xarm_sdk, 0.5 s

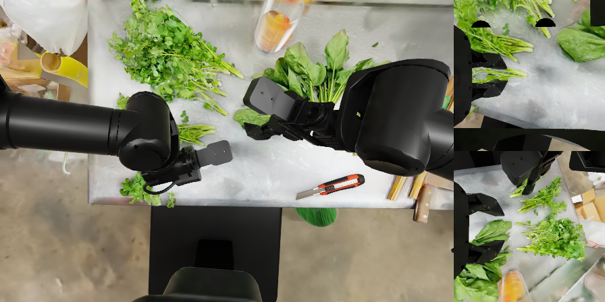R 358 -84 131, 12 36 -92, 92 -38 -3, 65. L 221 73 17, 0 0 -100, -95 -30 0, 30. Camera 288 -6 749, -4 -2 -100, 6 -100 2
right.set_servo_cartesian([358.4, -83.9, 130.7, -178.4, -22.6, 67.0])
right.set_gripper_position(513)
left.set_servo_cartesian([221.3, 73.1, 17.3, 179.8, -0.1, -72.6])
left.set_gripper_position(237)

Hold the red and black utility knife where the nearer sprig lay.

right.set_servo_cartesian([330.2, -138.7, 127.0, -178.0, -23.6, 72.6])
right.set_gripper_position(516)
left.set_servo_cartesian([221.2, 73.1, 37.9, 179.9, 0.4, -72.5])
left.set_gripper_position(211)
